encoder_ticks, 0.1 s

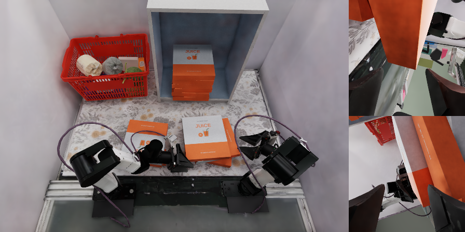R joints -55 84 35 -71 -71 -22, 182 -296 128, 68 68 -27, -31 -6 -95, 67. L joints -57 88 17 49 32 -79, 87 -37 89, 1 -95 -31, 1 -31 95, 68. Camera -168 29 962, 52 -1 -86, -3 -100 0
1419,3009,2442,1242,1235,1803,67,1402,3053,2244,2608,2415,1146,68

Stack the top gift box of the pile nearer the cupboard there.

1419,3009,2442,1242,1235,1804,67,1402,3053,2244,2608,2415,1146,70
